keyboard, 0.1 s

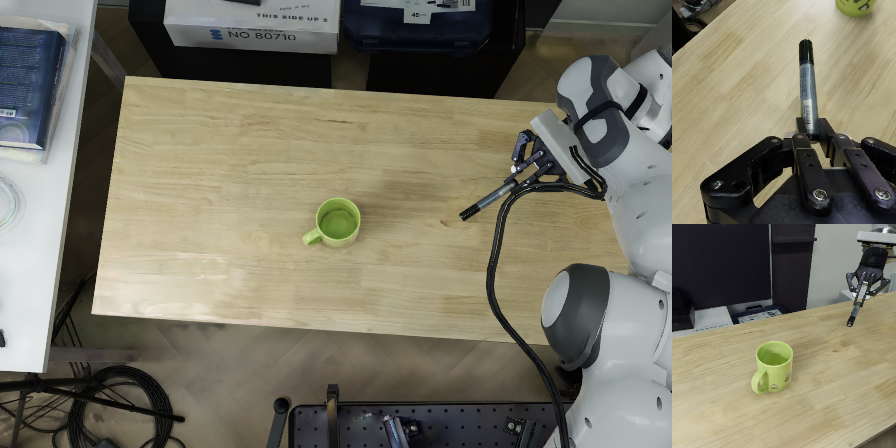R 338 1216 320, -52 78 -34, -54 0 84, 19. Camera 1340, 0 98 19, 100 0 0

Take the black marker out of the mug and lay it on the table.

> d1 f7 x18
